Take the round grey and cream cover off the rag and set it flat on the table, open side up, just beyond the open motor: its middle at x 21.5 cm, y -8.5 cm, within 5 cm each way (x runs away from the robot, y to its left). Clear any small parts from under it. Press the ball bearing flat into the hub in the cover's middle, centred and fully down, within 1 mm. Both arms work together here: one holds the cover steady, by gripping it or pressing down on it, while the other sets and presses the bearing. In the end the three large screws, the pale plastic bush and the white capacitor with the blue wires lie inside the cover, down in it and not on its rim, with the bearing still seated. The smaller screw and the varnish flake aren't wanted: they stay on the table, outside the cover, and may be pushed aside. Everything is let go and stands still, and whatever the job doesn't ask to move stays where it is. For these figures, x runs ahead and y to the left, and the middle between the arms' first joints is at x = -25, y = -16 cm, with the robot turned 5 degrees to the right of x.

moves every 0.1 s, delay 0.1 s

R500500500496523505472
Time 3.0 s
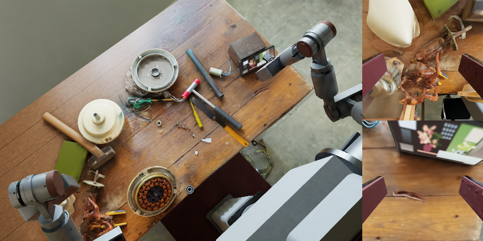C574 R585779381484597520577499564084e643764335 L408759254500600498575501566084e435744209

R501500503493547510472 L502501502
R501488503496529506489 L502501502
R500476502499507501500
R481470504497509501500
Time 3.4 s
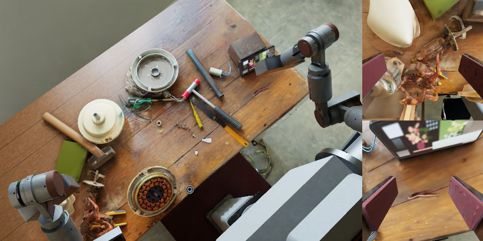C574 R585776380484597519595510530058e633765331 L408759254500600498575501566084e435744209

R460467505495517503500e446481529
R452466505495518504500e441477525
R453466506494517503500
R474481504497510502500
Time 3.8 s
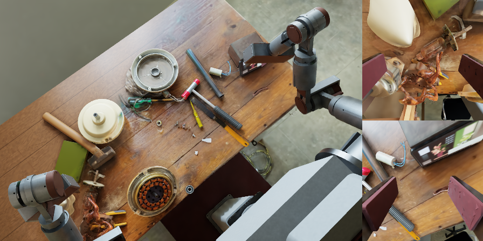C574 R570762381485598515599515506058e615758341 L408759254500600498575501566084e435744209

R493494503
R500500503
R500500503
R501500503
R501500503
R501500502
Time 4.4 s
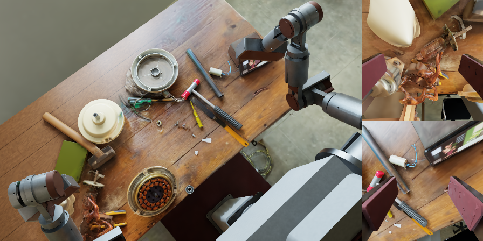C574 R565759381484598515599516502057e607755343 L408759254500600498575501566084e435744209

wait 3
R499500501e499500500
R494501502499502501500e498499501
R488502504498505502500e496498501
R483502506498506502500e493497501
